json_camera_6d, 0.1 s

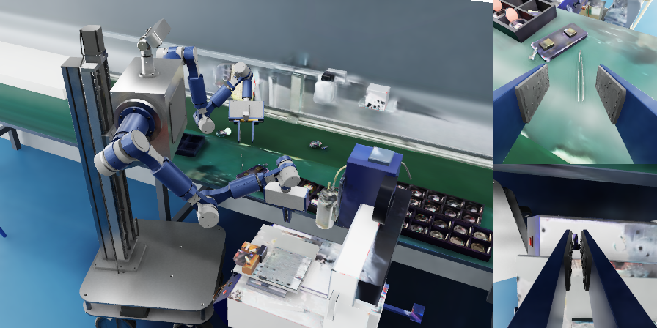R 152 199 1883, 10 67 74, 93 20 -30, 8. L -3 -106 2212, -2 96 -27, -100 -2 2, 50. Camera 1296, 0 -83 -56
{"right": {"position": [0.152, 0.199, 1.883], "rotation": [0.344, -0.718, 0.605, 0.934, 0.196, -0.299], "gripper": 0.008}, "left": {"position": [-0.003, -0.106, 2.212], "rotation": [-0.014, -0.269, -0.963, -1.000, -0.018, 0.020], "gripper": 0.050}}

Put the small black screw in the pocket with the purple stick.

{"right": {"position": [0.152, 0.188, 1.875], "rotation": [0.343, -0.722, 0.601, 0.934, 0.193, -0.300], "gripper": 0.003}, "left": {"position": [-0.002, -0.106, 2.212], "rotation": [-0.014, -0.269, -0.963, -1.000, -0.018, 0.020], "gripper": 0.050}}
